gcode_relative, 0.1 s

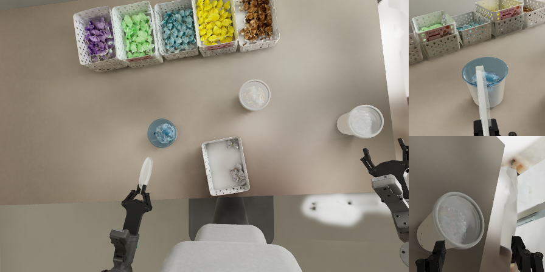R 273 -396 189, 89 1 -47, 33 -71 62, 72. L 152 271 138, 96 -19 -22, -21 -98 -7, 7. Camera 296 -3 860, 2 11 -99, 0 -99 -11

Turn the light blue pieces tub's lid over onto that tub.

T1 G91 G1 X0.0 Y0.0 Z0.0 A0.0 B0.0 C0.0 S72.4
T2 G91 G1 X9.5 Y-3.0 Z1.3 A3.8 B-0.7 C-1.6 S0.0
